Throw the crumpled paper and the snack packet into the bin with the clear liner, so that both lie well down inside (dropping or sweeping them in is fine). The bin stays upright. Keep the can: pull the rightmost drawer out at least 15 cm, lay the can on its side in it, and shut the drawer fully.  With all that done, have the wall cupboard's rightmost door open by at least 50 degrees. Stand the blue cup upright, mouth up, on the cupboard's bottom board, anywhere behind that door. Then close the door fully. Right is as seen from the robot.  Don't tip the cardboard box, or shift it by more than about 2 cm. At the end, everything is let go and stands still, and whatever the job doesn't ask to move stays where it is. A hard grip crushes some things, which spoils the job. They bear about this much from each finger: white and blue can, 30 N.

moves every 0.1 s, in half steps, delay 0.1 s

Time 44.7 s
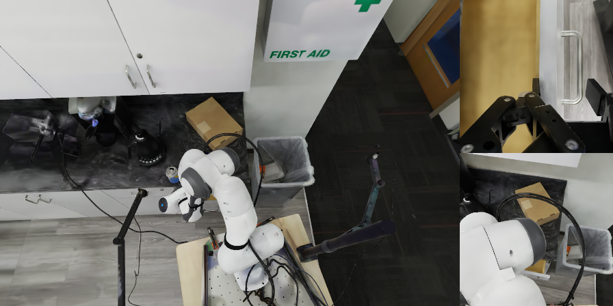C564 R466854332546587519504519402053e488692325

R493520407480502501500
R495518423482502503500
R496518433484502502500
R494518439484502502500
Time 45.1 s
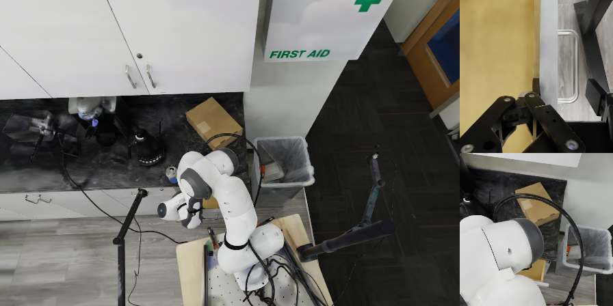C564 R466854321546588513505512401053e487691324

R495518449487502501500
R494518451487502501500
R494518453487502501500
R494518453487502501500
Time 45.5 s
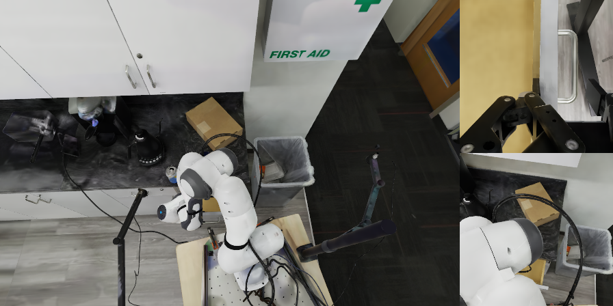C564 R466854318546588511505510401053e487691324

R494518453487502501500
R494518451487504501500
R494518453489504502500
R494518458489504502500
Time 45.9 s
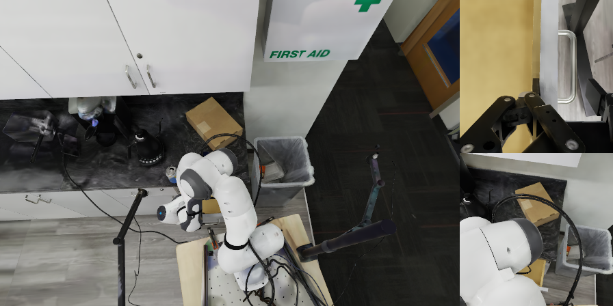C564 R467854315546588509505508400053e487691324

R492520464491504503500
R493520470492504502500
R494518472492504502500
R493518474492504502500
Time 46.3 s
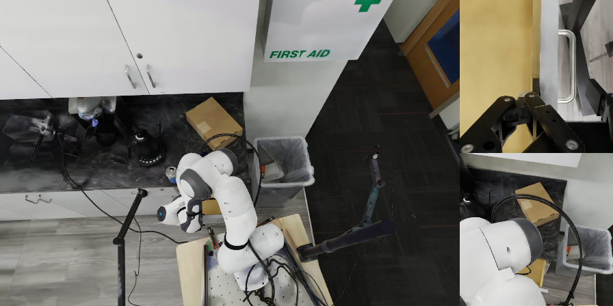C564 R467854314546588508505507400053e487691324

R493518474492504502500
R493518474492502502500
R494518477493502503500
R493516481494502501500
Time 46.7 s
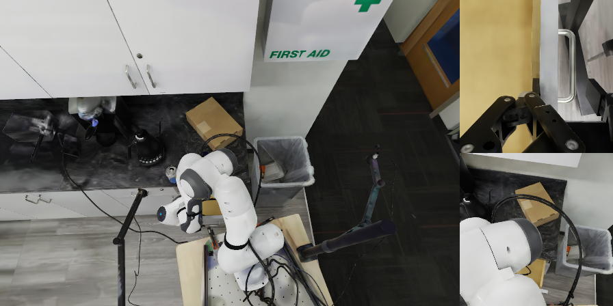C564 R467855313546588507505506400053e487692324

R494514484
R495512490
R495506497
R495502504
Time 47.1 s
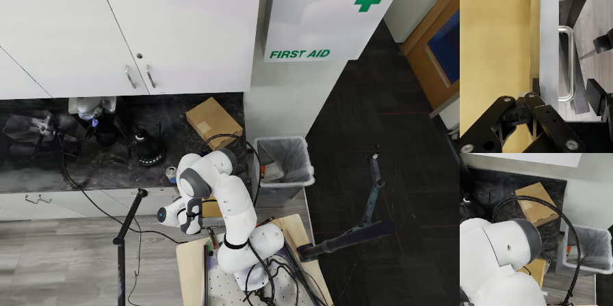C564 R466857309546589504504503400053e486694325

R496498509
R498496511
R498494511
R498494511
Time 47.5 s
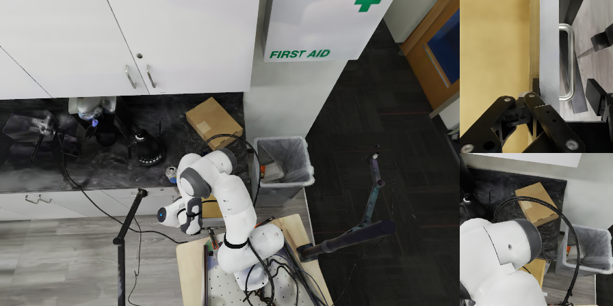C564 R466857309546589504504502400053e486695326

R498494511
R500494512
R502496511
R503496509
R503496509
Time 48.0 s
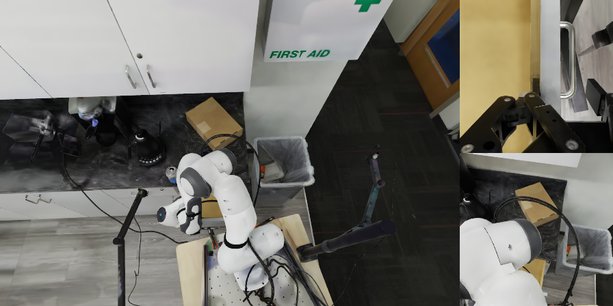C564 R465857310545589504503503400053e486695326

R505496508
R505496508
R506496506
R504496505
R502496504
